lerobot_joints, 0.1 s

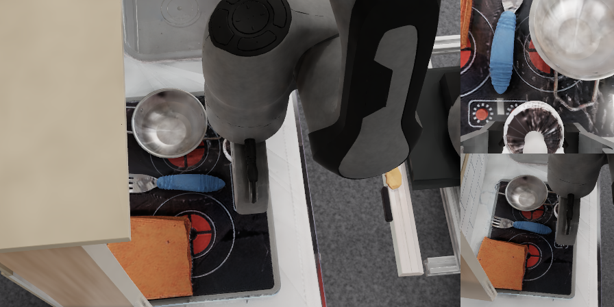R joints -3 19 -1 -164 -9 183 52, 331 -10 41, 0 0 -100, -4 -100 0, 44. Camera 382 299 806, -4 -37 -93, -99 11 0
{"j1.pos": -2.7, "j2.pos": 18.9, "j3.pos": -1.4, "j4.pos": -163.9, "j5.pos": -9.2, "j6.pos": 182.7, "j7.pos": 52.4, "grip.pos": 57}

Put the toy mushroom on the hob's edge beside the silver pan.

{"j1.pos": -2.0, "j2.pos": 21.5, "j3.pos": -2.4, "j4.pos": -163.6, "j5.pos": -9.7, "j6.pos": 185.1, "j7.pos": 51.6, "grip.pos": 50}
